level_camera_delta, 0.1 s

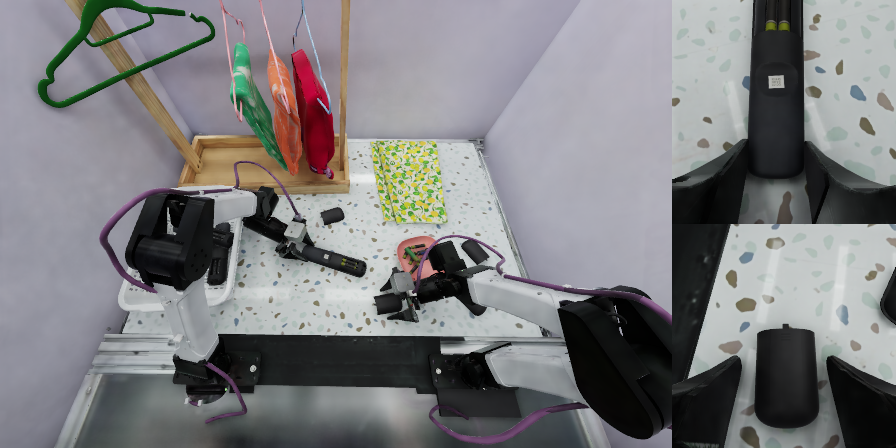R 141 682 125, -87 47 -15, -17 1 99, 69. L -80 683 274, 85 44 -28, -30 -2 -95, 46. Camera 703, 0 88 47, 100 0 0

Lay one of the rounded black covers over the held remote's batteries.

R501504501501500500501 L500500500500500500454
